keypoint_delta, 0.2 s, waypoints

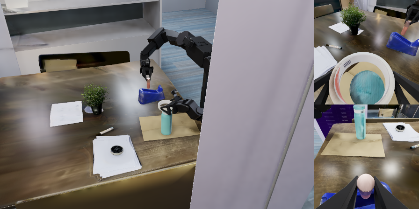R -66 1034 1849, 17 42 -89, -98 -1 -19, 25. L 59 994 1448, -76 34 56, 59 0 81, 94. Camera 1228, 0 56 83, 100 0 0

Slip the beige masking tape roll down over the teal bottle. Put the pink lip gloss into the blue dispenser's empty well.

R513507507477503496527504506 L509500503477500467524499534
